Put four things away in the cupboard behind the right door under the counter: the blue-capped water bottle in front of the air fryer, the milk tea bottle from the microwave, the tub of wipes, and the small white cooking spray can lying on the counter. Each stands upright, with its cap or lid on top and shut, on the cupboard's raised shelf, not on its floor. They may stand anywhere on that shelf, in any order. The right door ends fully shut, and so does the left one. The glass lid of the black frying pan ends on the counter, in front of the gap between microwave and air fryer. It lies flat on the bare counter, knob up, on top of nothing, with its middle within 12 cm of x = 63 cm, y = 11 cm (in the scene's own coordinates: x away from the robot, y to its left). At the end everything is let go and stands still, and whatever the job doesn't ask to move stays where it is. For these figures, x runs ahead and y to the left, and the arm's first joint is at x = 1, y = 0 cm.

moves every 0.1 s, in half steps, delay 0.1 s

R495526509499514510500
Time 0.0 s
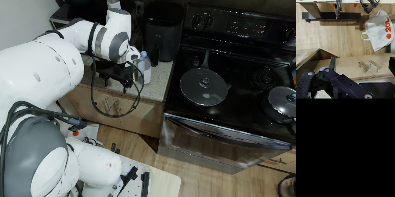C556 R462661365483597481407491534088e443564268

R489554519498528518500
R491574525497532524493
R488570527497532522493
R492534517498518514495
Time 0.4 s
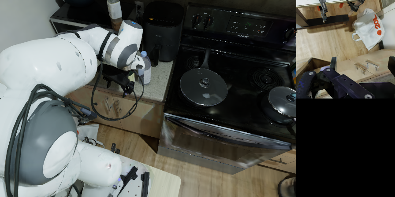C556 R459673369465592484419479555080e446563276

R494538515498518514500
R489550519498526518500
R496546514498518514500
R496546516498518512492
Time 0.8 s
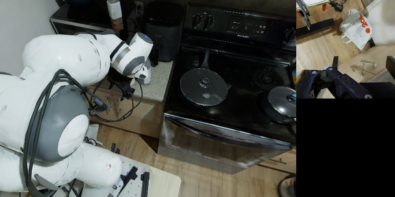C556 R458683372454588487430472566081e449563284

R487542522498528518492
R494544513498520514494
R496552516498518512500
R487546524498526516500
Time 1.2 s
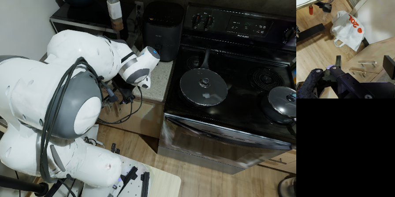C556 R456691375444583494444468577073e453564294

R492542513498518514500
R498552514496518512492
R491544523496530516492
R492540515498520512494
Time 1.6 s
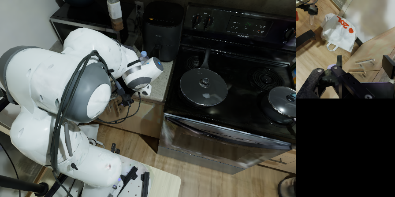C556 R454701378434575503464465586064e456566303

R494550511498518512500
R491548523496528516500
R494544515498520512500
R496552514499520510492
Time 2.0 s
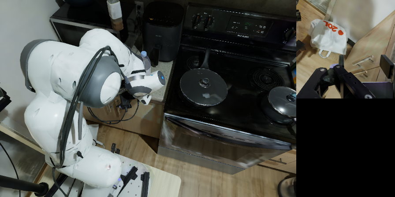C556 R453712380429569511480465591064e460570313

R491544525496530514492
R492544513497520510495
R494552513497518510500
R492546527496528514500
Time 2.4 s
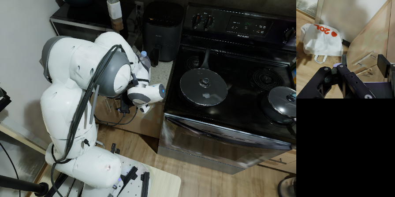C556 R452720384426564521498467594056e464575322

R492542513499522510500
R492550513499520510491
R493548525496528514491
R492546515497520510494
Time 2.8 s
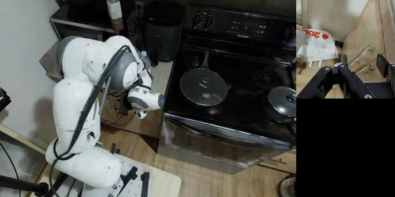C556 R449730387426558534520471594047e468582330

R494552513499520510500
R494546527496530514500
R492544515497522510500
R492554515499520508492
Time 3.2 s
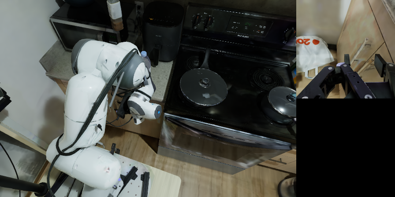C556 R448741389428554544536476590047e473591338

R496548530496528512492
R493544519499522510494
R494552517499522510500
R498550530496528512500
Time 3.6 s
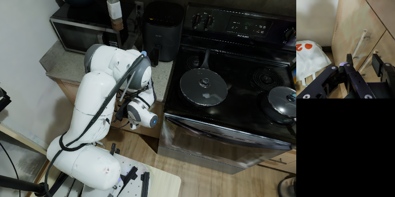C556 R447750394433550555553481583039e477601345

R493546521499522510500
R495552522499522510492
R502552529498528512492
R497546524499522508495
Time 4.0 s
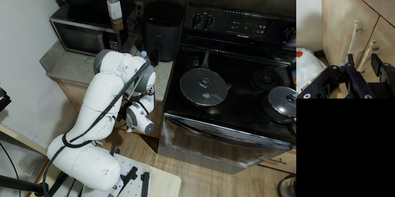C556 R446760398440546566569489571030e480611349

R495550522499520508500
R502542527497524510500
R501546524499522510500
R498532512501512504500
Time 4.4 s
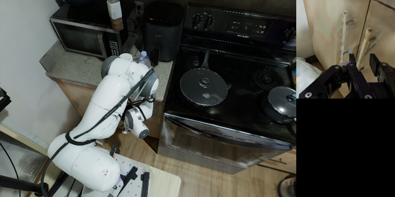C556 R445771403448543573580495560030e483622352

R502520512502510502500
R504516513499512504500
R498524512499512506500
R499524508499510504500
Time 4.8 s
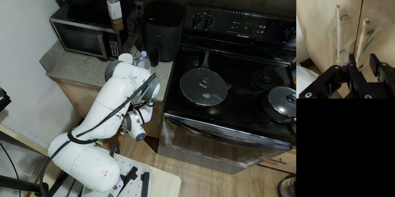C556 R446775404452542577584497554030e485628353

R503516508499508504500
R503512508500506502500
R501512508500508502500
R499514508500508502500
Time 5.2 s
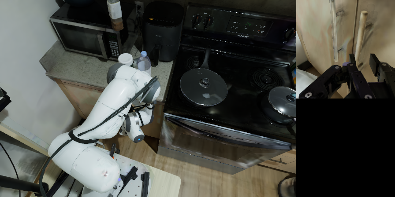C556 R446778406455541579587499549030e486632353

R499512506500506502500
R503506504
hold
hold
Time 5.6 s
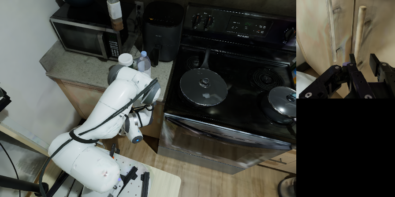C556 R446780406457541580588500547030e486634354

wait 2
R489508521500502500500
R479516540498504500500
R469526548496504497500
R472526545494504497500
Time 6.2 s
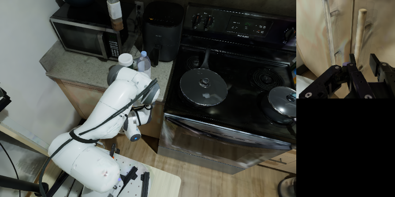C556 R442782413459542581589500545030e484636355

R483520534
R491516525
R497512510500502500469
R498506502500500500469
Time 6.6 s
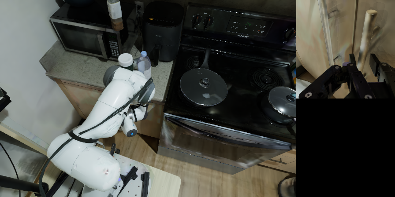C556 R440785418460543581590501544022e480639357

R498502500500500500473
R500500500500500500483
R500500500500500500487
R500500500500500500487
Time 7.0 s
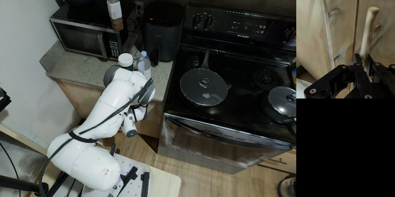C556 R439785418460543581590500544013e480638357

R500500500500500500487
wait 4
R497500477498494498490
R494500455496490497490
R492500436494484497490
R495500435496484497490
R497500435496480497490
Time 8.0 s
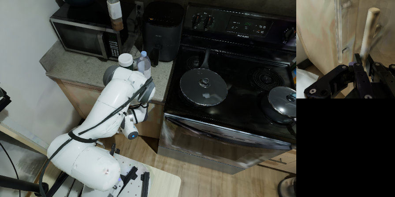C556 R438785408454546576585500552013e481637356

R497502431494476497490
R501502430494472497490
R503502430496470497490
R505502430498468498490
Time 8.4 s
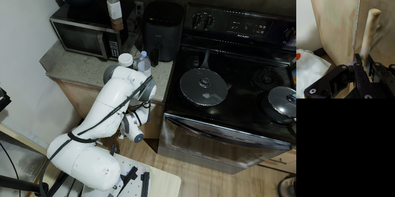C556 R438785394441549565574500567013e481634356

R507500430498468498490
R509502431498466498490
R511502431498464500490
R515502433498462500490
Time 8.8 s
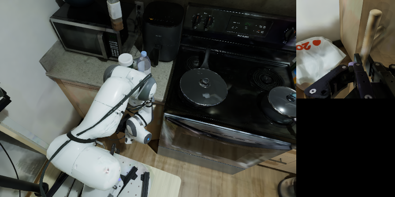C556 R440785379428550548556500583013e481633356

R515502435500460500490
R518502438498462498490
R521502436497466496490
R525502435495472489490
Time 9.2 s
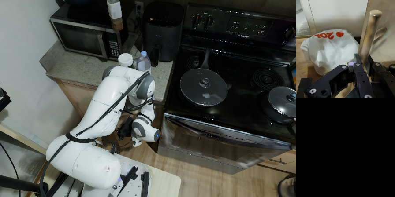C556 R444785366419552527532500595013e479632356

R527502435496474485490
R531504436496478481490
R533504436497482479490
R534504442496484481490
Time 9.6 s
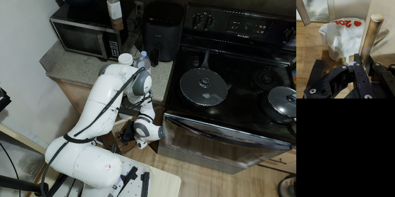C556 R450785354422562514517499599013e476629357

R531504450496486485490
R523502463497488492490
R513502478499492494490
R513502480499492496490
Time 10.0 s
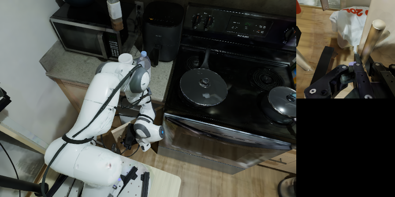C556 R455786346426567507509500600013e474627357

R513502482499492496490
R513502478498492498490
R511502481500494498490
R510502483500494498490
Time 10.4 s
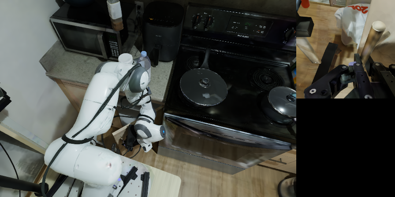C556 R457786344427568503505501600013e474627357

R510502483500494498490
R510502483498494498490
R508502483498494498490
R506502489
